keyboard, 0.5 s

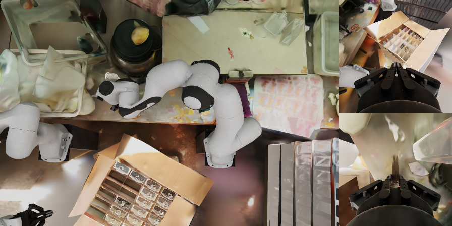R -282 1399 297, -1 100 1, 40 -1 91, 19. L -531 1155 -253, 51 85 12, 22 0 -98, 1. Camera 1456, 0 99 17, 100 0 0

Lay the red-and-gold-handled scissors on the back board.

R> f1 x19 L> x1
